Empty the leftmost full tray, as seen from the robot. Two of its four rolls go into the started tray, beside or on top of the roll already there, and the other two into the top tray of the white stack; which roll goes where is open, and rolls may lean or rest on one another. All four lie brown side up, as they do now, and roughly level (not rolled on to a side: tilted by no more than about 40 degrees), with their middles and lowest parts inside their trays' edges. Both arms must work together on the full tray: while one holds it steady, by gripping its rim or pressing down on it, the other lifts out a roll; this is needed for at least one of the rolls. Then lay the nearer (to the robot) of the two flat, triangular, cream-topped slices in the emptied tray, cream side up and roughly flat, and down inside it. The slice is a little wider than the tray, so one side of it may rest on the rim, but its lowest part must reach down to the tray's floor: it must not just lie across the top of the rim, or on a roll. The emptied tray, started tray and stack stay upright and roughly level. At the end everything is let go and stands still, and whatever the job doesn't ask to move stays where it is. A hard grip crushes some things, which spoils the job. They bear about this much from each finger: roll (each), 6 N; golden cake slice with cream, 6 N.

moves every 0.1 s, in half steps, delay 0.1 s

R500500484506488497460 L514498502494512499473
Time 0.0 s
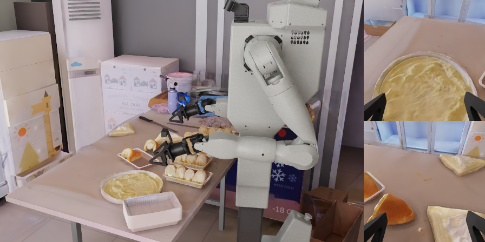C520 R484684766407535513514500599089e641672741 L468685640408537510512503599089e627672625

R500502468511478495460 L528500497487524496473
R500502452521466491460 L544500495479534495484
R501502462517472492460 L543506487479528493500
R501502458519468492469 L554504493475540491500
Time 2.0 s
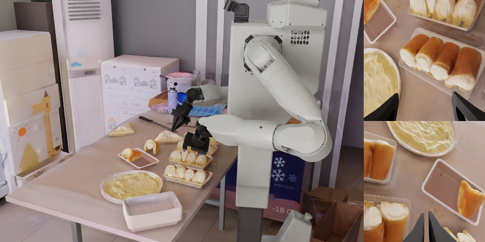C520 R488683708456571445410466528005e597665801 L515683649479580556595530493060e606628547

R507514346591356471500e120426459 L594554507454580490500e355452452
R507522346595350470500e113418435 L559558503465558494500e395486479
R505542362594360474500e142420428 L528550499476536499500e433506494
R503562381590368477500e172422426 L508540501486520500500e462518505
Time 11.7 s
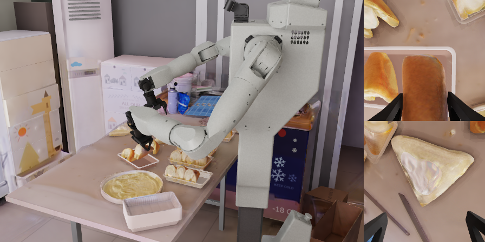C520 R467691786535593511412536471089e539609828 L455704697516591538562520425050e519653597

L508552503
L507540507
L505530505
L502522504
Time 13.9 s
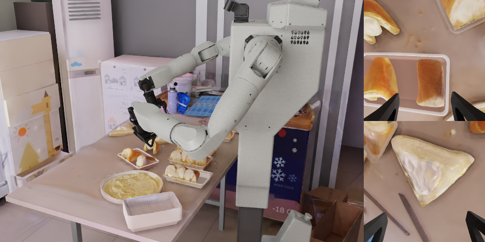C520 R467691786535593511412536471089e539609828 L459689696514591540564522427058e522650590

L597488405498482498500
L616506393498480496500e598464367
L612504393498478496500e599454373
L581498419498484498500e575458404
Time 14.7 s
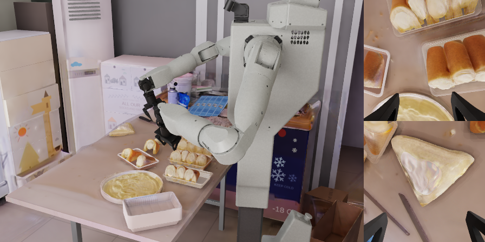C520 R467691786535593511412536471089e539609828 L488687669508591541579520442058e547637557

L562496446500490500500
L552500447498490498500
L559502438496488497500
L554500447496490499500
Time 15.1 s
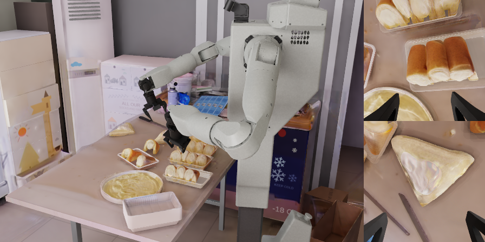C520 R467691786535593511412536471089e539609828 L498686660504591542583520448058e556626547

L562502446498490498500
L545504458498492498500
L549508456496492499500
L536504467498492500500
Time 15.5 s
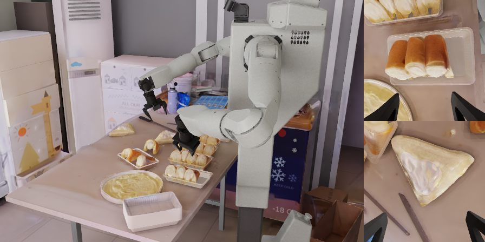C520 R467691786535593511412536471089e539609828 L507686653502590543586520452058e562615539

L536522479
L529542488498496498500
L513548508
L514550516
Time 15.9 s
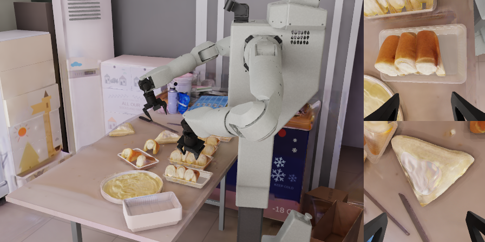C520 R467691786535593511412536471089e539609828 L512691650500591542587520456058e564611537

L500534518
L498522512
L499512504
L496504499e504512503
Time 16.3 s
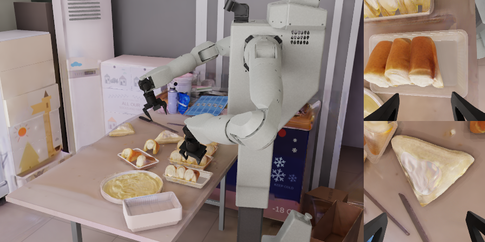C520 R467691786535593511412536471089e539609828 L513697653501590543587520456058e566617540

Le504508503
hold
hold
hold
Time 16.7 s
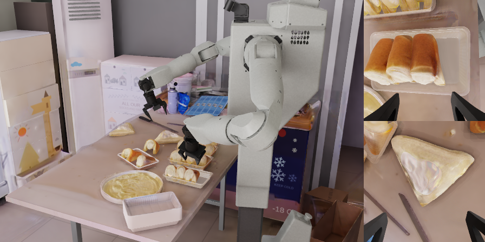C520 R467691786535593511412536471089e539609828 L512697653501590543587520456058e566620541

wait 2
L502518516
L506538532498498500500
L512554545
L510556549
L500546530
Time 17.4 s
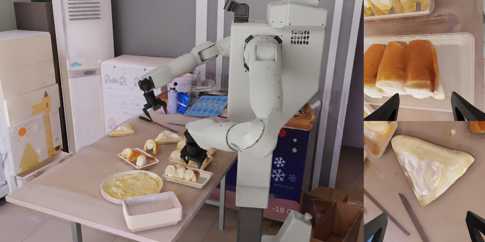C520 R467691786535593511412536471089e539609828 L514706659500591541588520456058e567628545

L496538515
L491530507
L486530504
L486524502
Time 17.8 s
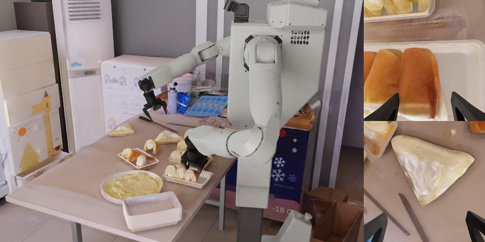C520 R467691786535593511412536471089e539609828 L514713661500591542588520456059e568634548

L494520503
L498510502500498500490
L498504500500500498490
L498502500500500498493
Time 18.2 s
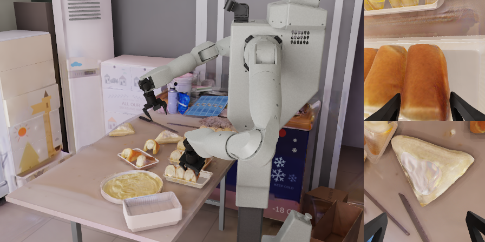C520 R467691786535593511412536471089e539609828 L512715661499591542588521457050e568636550

hold
hold
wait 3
L500476498
L502450500
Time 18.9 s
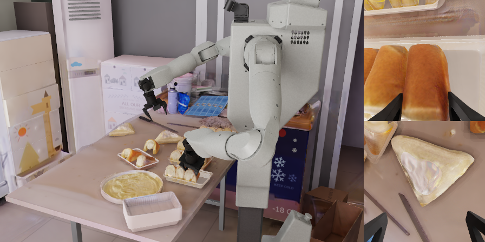C520 R467691786535593511412536471089e539609828 L512715661500591542588520457050e567635549

L500414500
L492392499
L482394486500498504500
L481408476500494504500
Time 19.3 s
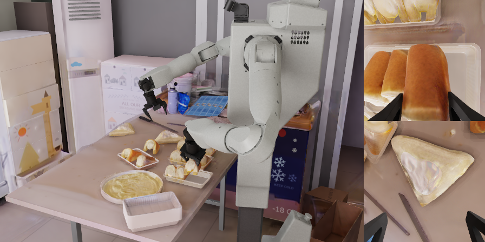C520 R467691786535593511412536471089e539609828 L512698661501591542589519458050e566628545

L471430447498488502500
L463444428498484502500
L474470441496488502500
L478488436496488500500
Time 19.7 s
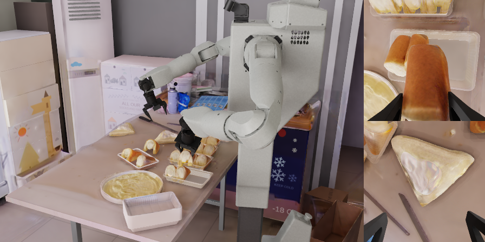C520 R467691786535593511412536471089e539609828 L505686649495591541592520466050e564613538

L477492448502486498500
L475496429500484498500
L465492432496486502500
L464490424496484500500
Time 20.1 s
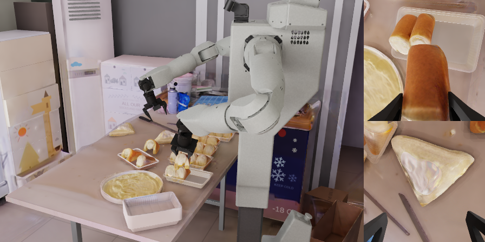C520 R467691786535593511412536471089e539609828 L500685638491591541595519477050e564598534

L470490433498486500500
L465492426498482500500
L466490434498484500500
L455488417498482500500
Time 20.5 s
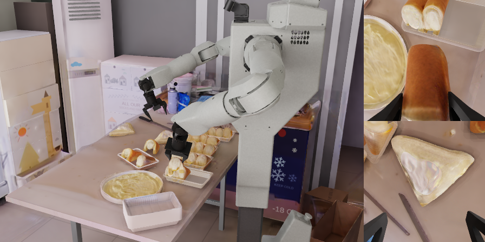C520 R467691786535593511412536471089e539609828 L493684625488591540598518489050e563583532

L464488438498486502500
L453486411496480502500e487416506
L439480395499474504500e489412507
L431482369498468500500
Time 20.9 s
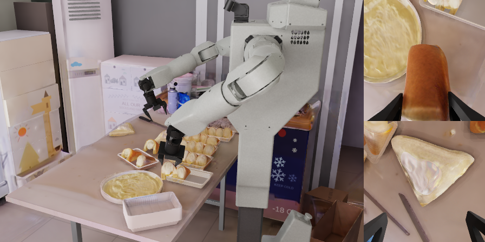C520 R467691786535593511412536471089e539609828 L485682611483590540598518503050e562570532

L433480379494474503500
L443478412497480504500
L458484441500484502500
L465490444500486502500
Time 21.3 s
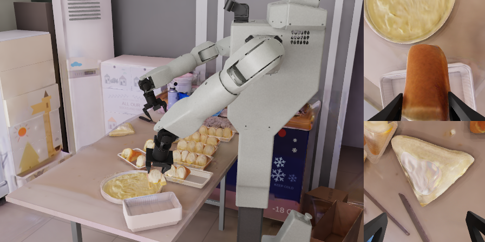C520 R467691786535593511412536471089e539609828 L474680590476591533596519519050e561561533

L465498444500486502500
L467506446500486502500
L475512465500490502500
L486518486
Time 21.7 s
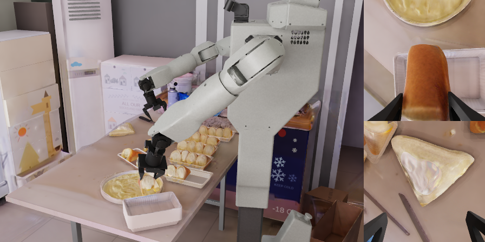C520 R467691786535593511412536471089e539609828 L468681578472592529594520528050e561562533

L496518502
L501518506
L500510504
L499502504
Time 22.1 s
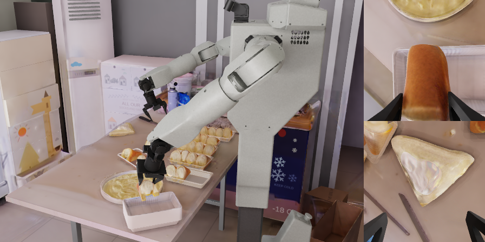C520 R467691786535593511412536471089e539609828 L468685578473591530594518529050e562565533

L499496504
L496496502
L499498504
L499498504
L498498502
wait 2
L483516494500496500500
L466534484502494502500
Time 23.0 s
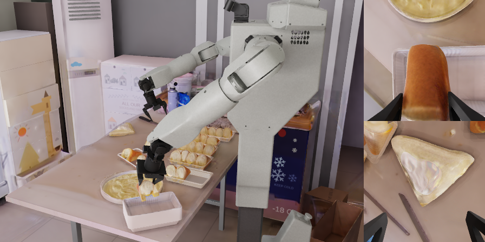C520 R467691786535593511412536471089e539609828 L467684578473591530594519528050e562570532

L470562488502494502500
L491582493
L508578503
L507564507
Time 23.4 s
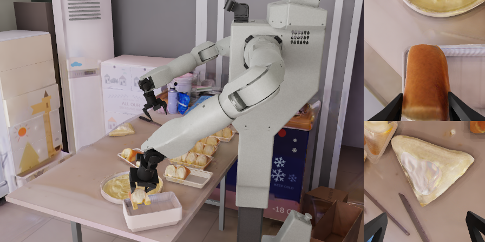C520 R467691786535593511412536471089e539609828 L462696577471591530593520530050e563583532

L502542504
L496526502
L496510502502498500510
L498504500500498500510
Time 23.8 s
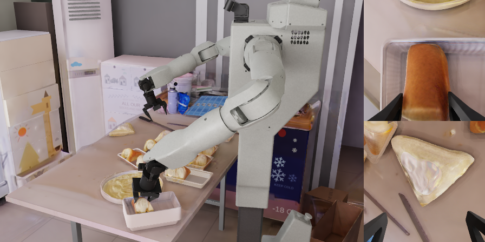C520 R467691786535593511412536471089e539609828 L463702577471591531593519530053e564592533

L500502500500498500507
hold
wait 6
L498476498
L498452498
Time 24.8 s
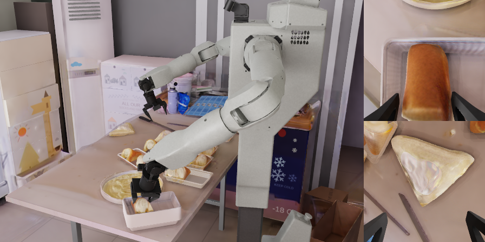C520 R467691786535593511412536471089e539609828 L463702577471591531593519531059e563589533

L505424507500504500500
L505406511498506502500
L523424539498516500500
L534444564498522500500
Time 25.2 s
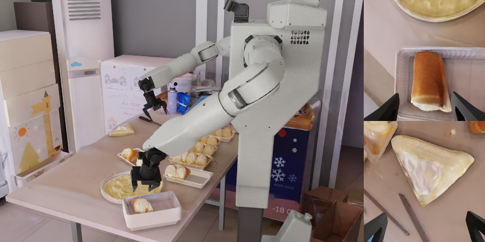C520 R467691786535593511412536471089e539609828 L463686580472591531594520528059e562576532

L553476598500528500500
L565498617500532498500
L570506624502532498500
L572512626501532496500
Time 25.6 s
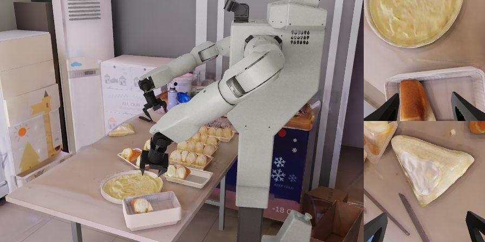C520 R467691786535593511412536471089e539609828 L474683600478591536598520508059e561573532

L570508628502532498500
L566506629504532500500
L565508617503528496500
L544508581504518498500
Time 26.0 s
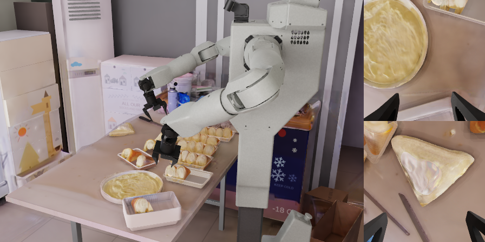C520 R467691786535593511412536471089e539609828 L486684623487591539597520486059e563587533

L538504578504516500500
L528500559502514500500
L529496575504516501500
L528498563504514500500
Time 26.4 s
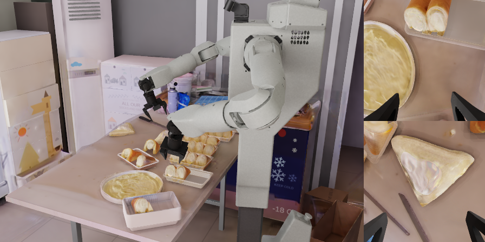C520 R467691786535593511412536471089e539609828 L492684635491591540595520476059e564602535

L536498576502518500500
L528496561502516500500
L526500575504516501500e500588534
L521504554504510500500e503566526
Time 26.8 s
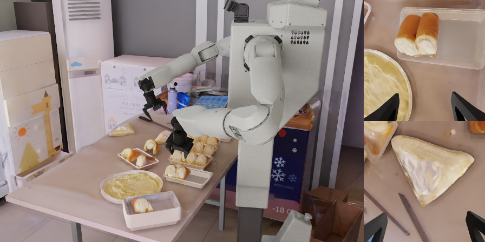C520 R467691786535593511412536471089e539609828 L499686647497591541592519466059e565616539

L527510569502516500500e497580539
L527526569502514500500
L516538566504510501500
L504540546
